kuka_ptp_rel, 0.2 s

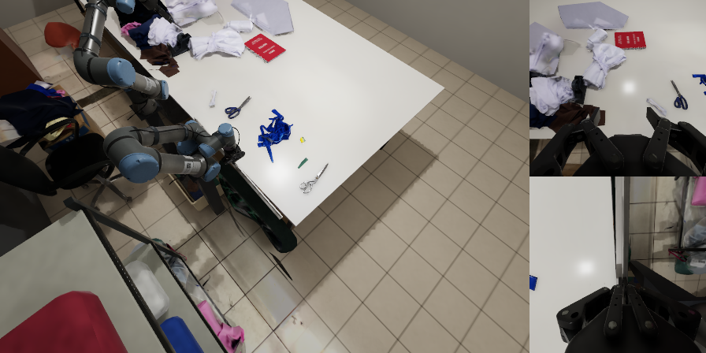R joints -87 -55 -162 -53 88 95, 177 -434 29, 0 -3 -100, -100 4 -1, 4. L joints -45 -54 -110 -85 70 40, 374 365 436, 48 0 -88, 1 -100 0, 88. Camera -187 -1091 1300, 31 32 -89, 74 -67 2

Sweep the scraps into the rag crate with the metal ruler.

R: PTP_REL {A1 2.56, A2 0.15, A3 -0.03, A4 -0.17, A5 -0.17, A6 0.39}
R: GRIP(0.2)
